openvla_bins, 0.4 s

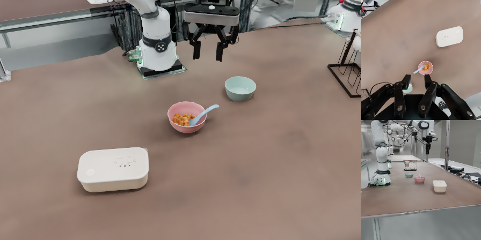R 73 -171 884, -2 69 73, -99 -10 7, 42. Camera 791, 0 -75 -66

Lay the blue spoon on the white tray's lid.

142 167 201 122 200 195 168
